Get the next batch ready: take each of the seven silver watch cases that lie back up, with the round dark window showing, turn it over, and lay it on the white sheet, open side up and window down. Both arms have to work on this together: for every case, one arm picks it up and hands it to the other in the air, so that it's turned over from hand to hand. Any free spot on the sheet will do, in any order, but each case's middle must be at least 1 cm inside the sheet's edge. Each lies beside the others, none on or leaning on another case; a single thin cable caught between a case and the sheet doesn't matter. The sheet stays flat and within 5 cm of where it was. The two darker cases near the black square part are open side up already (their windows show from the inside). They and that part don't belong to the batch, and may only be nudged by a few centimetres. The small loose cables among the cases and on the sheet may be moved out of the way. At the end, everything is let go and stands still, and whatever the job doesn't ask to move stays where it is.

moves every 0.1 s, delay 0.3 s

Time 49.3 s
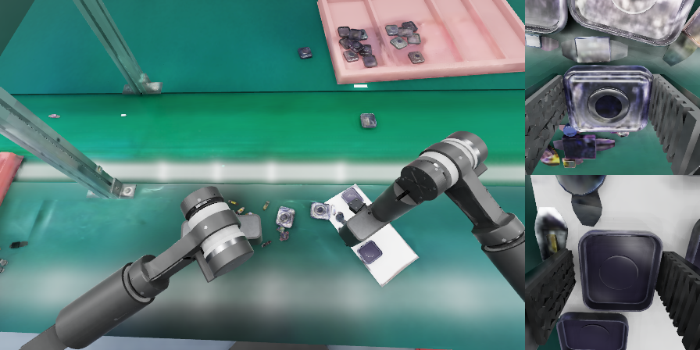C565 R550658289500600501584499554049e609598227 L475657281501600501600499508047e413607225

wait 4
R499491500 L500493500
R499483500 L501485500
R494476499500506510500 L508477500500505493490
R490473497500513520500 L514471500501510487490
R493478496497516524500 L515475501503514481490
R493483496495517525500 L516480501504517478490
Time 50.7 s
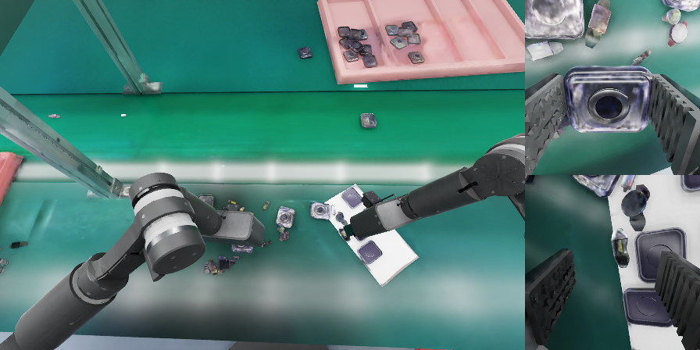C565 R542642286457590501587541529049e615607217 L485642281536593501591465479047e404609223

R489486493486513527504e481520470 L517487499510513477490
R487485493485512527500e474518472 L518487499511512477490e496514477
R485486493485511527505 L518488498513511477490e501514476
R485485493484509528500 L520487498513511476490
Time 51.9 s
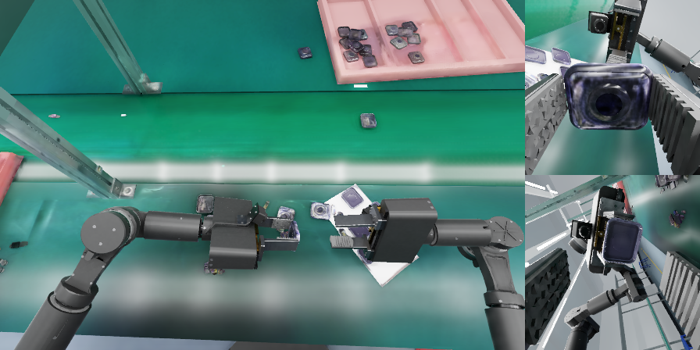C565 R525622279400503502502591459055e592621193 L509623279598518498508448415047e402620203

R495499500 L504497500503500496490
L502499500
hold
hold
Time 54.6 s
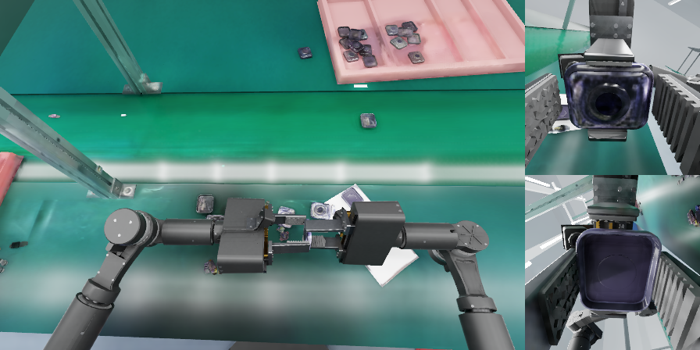C565 R513622278400500502499592460040e586620191 L514620279600499498498458409056e410621200

hold
R509501501 L493501502
R517502501 L485503504499500501500
R526508503506499490490 L486509509494499511500
R532512504512499480490 L490513512489499520500
R533511505516497475490 L493510511489498524500
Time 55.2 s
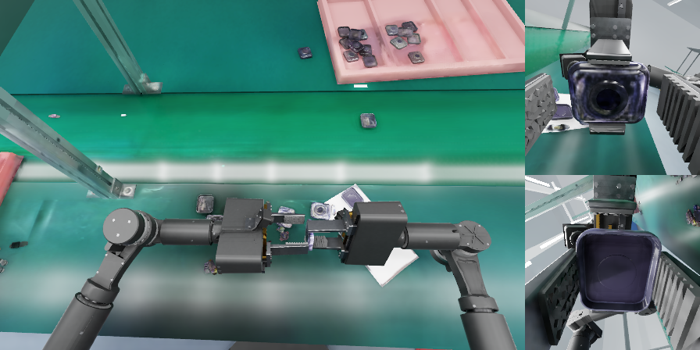C565 R515622278400500502499592460040e588621192 L512620279600499498498458409059e409621201

R530511505517496473490 L495510511488497526500
R528510506517494472490 L497509510488496526500
R528511505517492472490 L497509511489494527500
R528511506516490473490 L499508511490493527500
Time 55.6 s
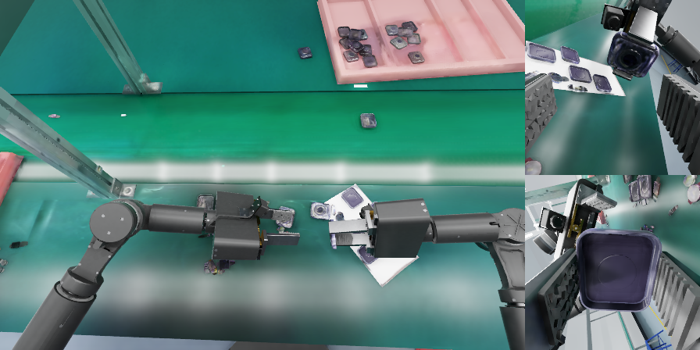C565 R527627279404529502527593476041e600621195 L509626284596529499516444419059e402618208

R528511506515489473490 L500508511490492526500
R528510507513487472490 L501507511491490526494
R527510506512486473490 L501507511492490526494
R527510507511485473490 L502507510493489526500
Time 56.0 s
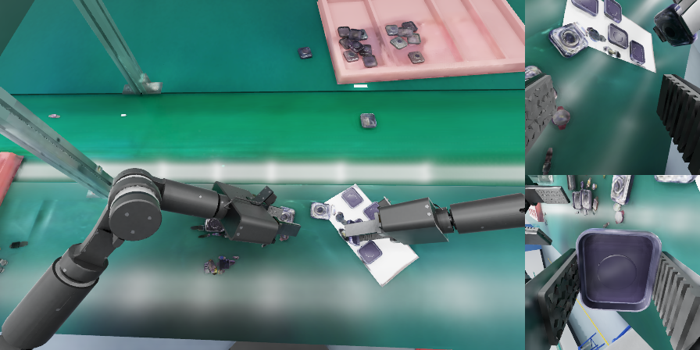C565 R540633281427568502568573505040e614616204 L507633288573568499552444435059e404608223

R526511506509485472490e506478528 L503507511494488526500
R525510507507484472490e500477529 L503508510495487526500
R523510506505483473490 L503507509496487526500
R526515507503484476490 L504510509498488524500
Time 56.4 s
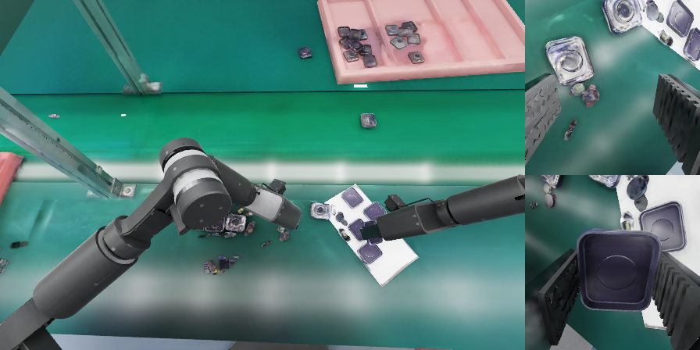C565 R550638283457590501587541528040e621608215 L505638292545589500578461451055e415598233

R527519507502485479490 L504512510499488523500
R520519505501492488490 L504515507499494513500
R511517503500499497490 L505515505500499503500
R506513501 L501514503
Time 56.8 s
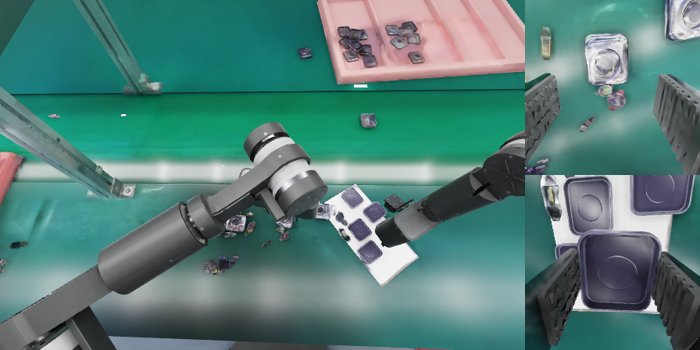C565 R564646285497600500585502553040e621600224 L505645296504600500596496474054e434585241

R503510500 L500510501
R501506499 L500504499
R500502499
hold
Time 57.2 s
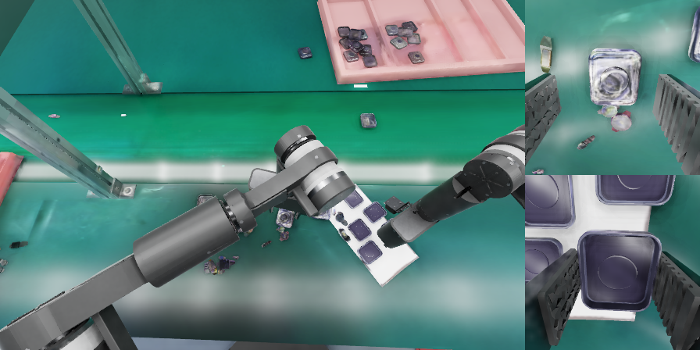C565 R566650287500600501584500554040e622599225 L506649298501600501597499475054e440580241

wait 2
R500505500 L501506500
R500510499 L502512499500501500500
R500512498 L501515498
R500511499 L501514498
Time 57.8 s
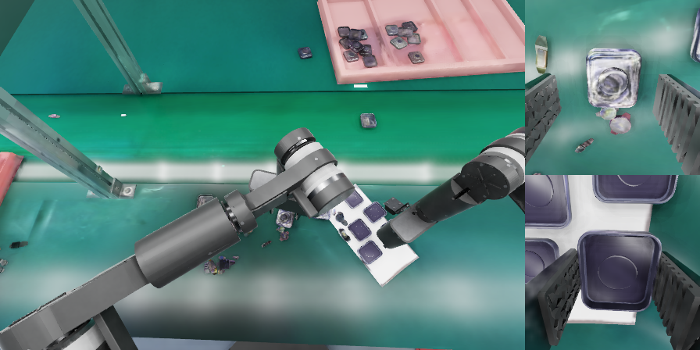C565 R566652286500600501584500553040e622599224 L506650298501600501597499475054e441580241

R500509499 L500512499
R500507499 L500509499
R500504500 L500505500
R500502500 L500503499
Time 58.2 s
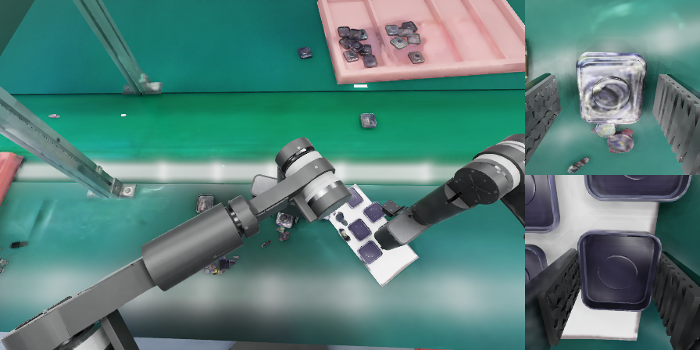C565 R567656286500600501585500553040e622600223 L506655298501600501597499474054e441581240

R500501500500500500514 L500501500500500500471
R500500500500500500508 L500500500500500500471
L500500500500500500485
L500500500500500500485
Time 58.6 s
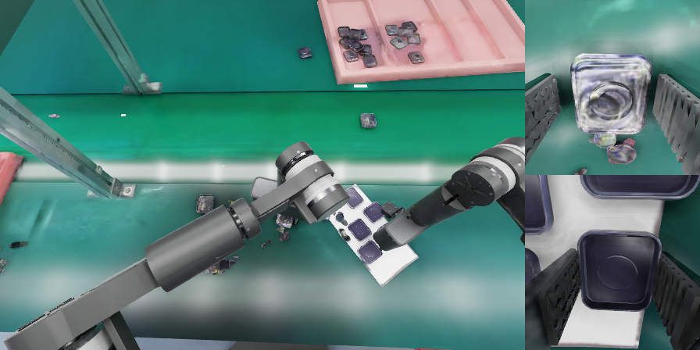C565 R567658286500600501585500553044e622601223 L506657298501600501597499474047e442581240

L500500500500500500485
hold
hold
hold
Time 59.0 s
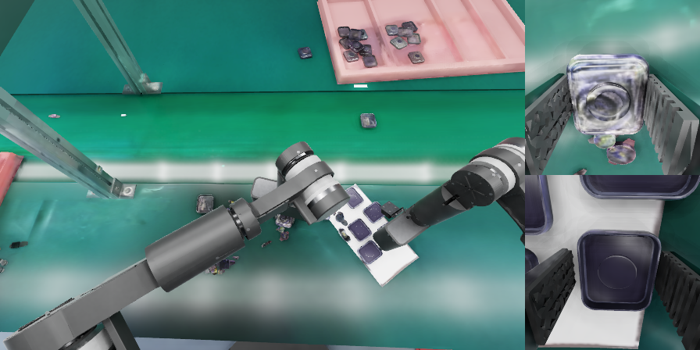C565 R567658286500600501585500553049e622601223 L506658298501600501597499474040e441582240

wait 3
R498492499 L500493500
R498483499 L500487499
R489475499500506510500 L502480498501504493490
R481470498500512519500 L502476496501508487490
R481475497498515523500 L499479496501510482490
R481480496496517526500 L500483494502512478490
R481483495493518527500 L499486493504512476490
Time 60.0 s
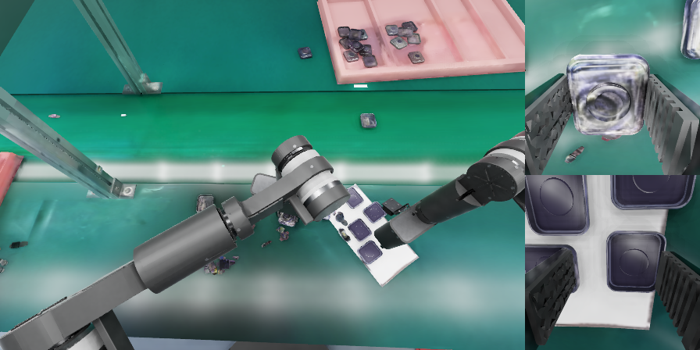C565 R563650285490600500587508549049e623601222 L508650297508600501595493469040e437584240

R481485494491517527500 L499487492504511476490e453525486
R479485494490515528504 L499487491505510477490e457523484
R478485494489515528500e478522471 L498487491507510477490
R478486494486514527506e472520473 L499487489507510477490
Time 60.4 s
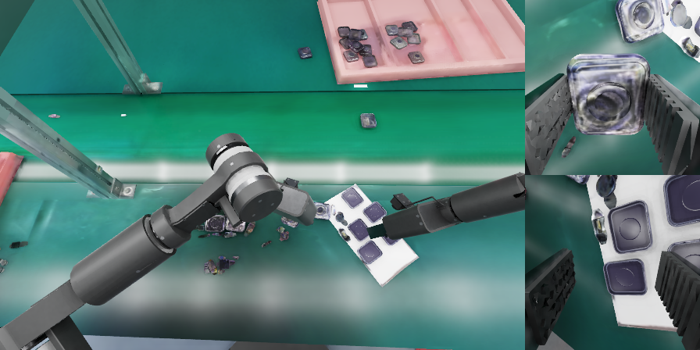C565 R553640284453588501586545525049e623609213 L510642294541591500580465451040e420595236

R476486494485512528500 L499488489508509477490
R475486495484510528506 L500488489509508477490
R475486494483509528505 L501488488509507477490
R475486494483507528505 L501488489510506476490
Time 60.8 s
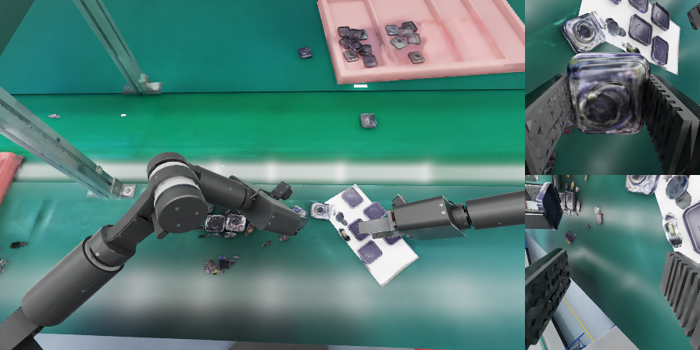C565 R542631282418557502557582496056e613618201 L512633289573568499550446433040e405606226

R475487494482505528500 L501488489510505476490
R472486495483503525500 L502488488511504477490e507520467
R468486495485502521500 L503487488511503477490e515518468
R473490496492501512500 L504488489509502478490
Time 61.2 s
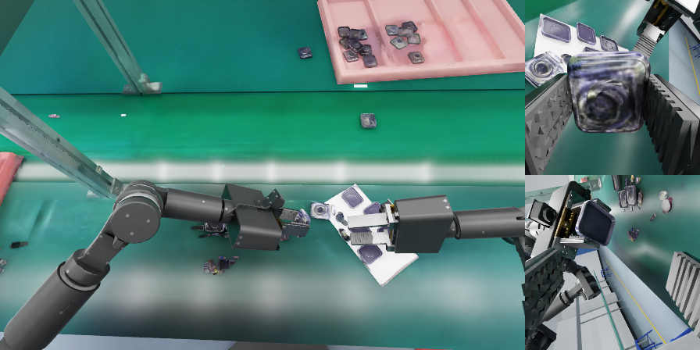C565 R533626280403524502523594473063e602621195 L513627285591541499524444421040e400613216

R480494497498500504500 L502491491508501481490
R487497499 L502494494506500488490
R491499500 L502496496503500492490
R495500500 L501498498502500496490
